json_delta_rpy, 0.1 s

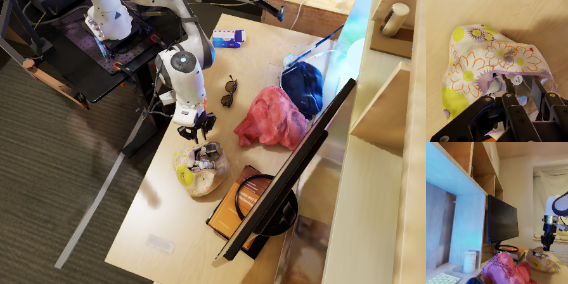R 682 -177 137, 16 -5 -99, 34 94 1, 27. Camera 1074 -530 1138, -31 33 -89, 74 67 -1

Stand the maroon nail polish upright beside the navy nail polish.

{"arm": {"position": {"x": 1.6, "y": -0.7, "z": -2.0}, "rotation": {"roll": 0.0, "pitch": 0.2, "yaw": -0.3}}}
